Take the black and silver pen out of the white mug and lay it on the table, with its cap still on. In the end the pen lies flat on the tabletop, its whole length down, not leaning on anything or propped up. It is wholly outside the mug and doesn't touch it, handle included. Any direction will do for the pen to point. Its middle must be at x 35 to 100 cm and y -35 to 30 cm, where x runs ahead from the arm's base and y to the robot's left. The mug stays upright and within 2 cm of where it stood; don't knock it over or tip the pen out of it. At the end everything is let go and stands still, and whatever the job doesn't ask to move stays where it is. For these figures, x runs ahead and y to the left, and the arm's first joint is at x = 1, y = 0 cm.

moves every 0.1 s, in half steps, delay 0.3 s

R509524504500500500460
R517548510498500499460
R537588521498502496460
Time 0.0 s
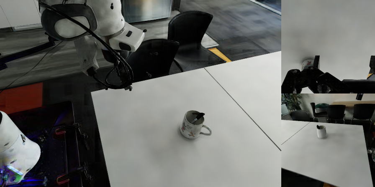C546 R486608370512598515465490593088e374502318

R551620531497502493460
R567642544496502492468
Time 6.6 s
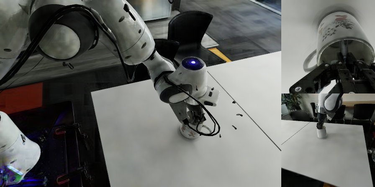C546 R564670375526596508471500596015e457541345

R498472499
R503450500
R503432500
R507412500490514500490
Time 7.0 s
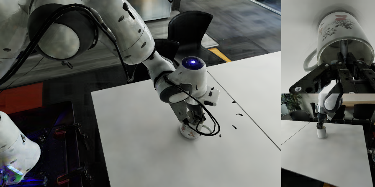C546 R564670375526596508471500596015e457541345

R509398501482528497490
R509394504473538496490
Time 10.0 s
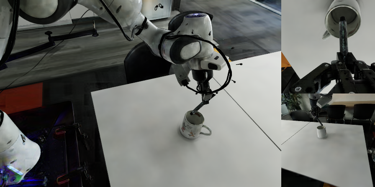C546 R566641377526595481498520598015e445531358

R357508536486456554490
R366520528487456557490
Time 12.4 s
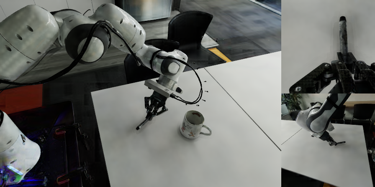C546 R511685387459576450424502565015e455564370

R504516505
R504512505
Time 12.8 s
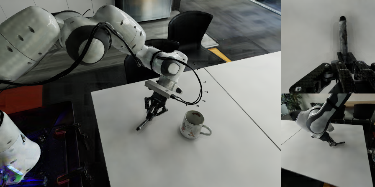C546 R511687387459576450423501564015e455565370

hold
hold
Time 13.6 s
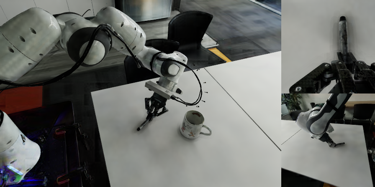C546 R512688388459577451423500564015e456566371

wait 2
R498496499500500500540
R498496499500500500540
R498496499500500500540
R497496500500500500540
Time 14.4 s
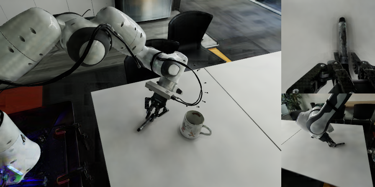C546 R512688387459577451423500564031e456566370

R504426508500500500533
R506400512499500502524
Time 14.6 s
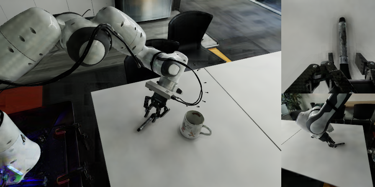C546 R512688388459577451423500564050e456565370

R507386515498500503515
R507384517498500503505
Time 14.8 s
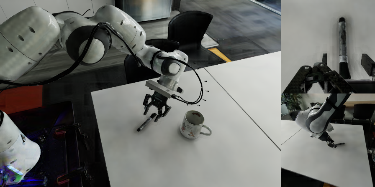C546 R513685388460578452423500564069e455564370

R507402517
R508420516
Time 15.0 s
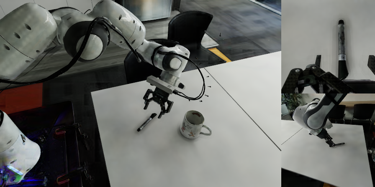C546 R514679390461578452423500564086e454561370

R506452509497502505500
R503478502497502505500
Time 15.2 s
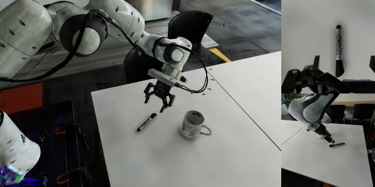C546 R515670391461579452423500564088e453557370

R500494497497502505500
R498500496495502504500
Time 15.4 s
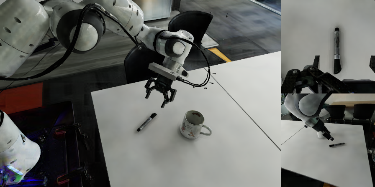C546 R516663393461579452423500564088e452555370

R500500497495502504500
hold
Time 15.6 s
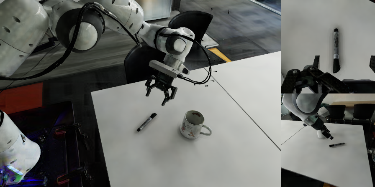C546 R516662393461579452423500564088e452554370

hold
R504504501
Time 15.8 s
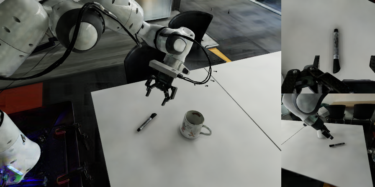C546 R516662393460578452423500564088e452554370

R504504501
R503504500
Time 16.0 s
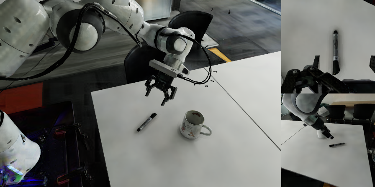C546 R516662393460578452423500564088e453555370

hold
hold
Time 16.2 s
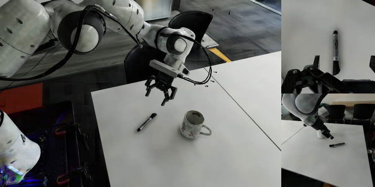C546 R516662393459577451423500564088e453556370

hold
hold
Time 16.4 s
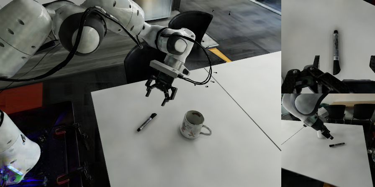C546 R516663393459577451423500564088e453557370

hold
hold
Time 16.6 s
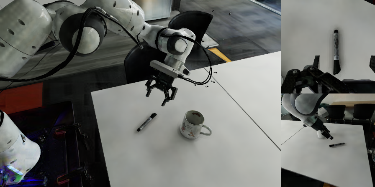C546 R516663393459577451423500564088e453557370

done
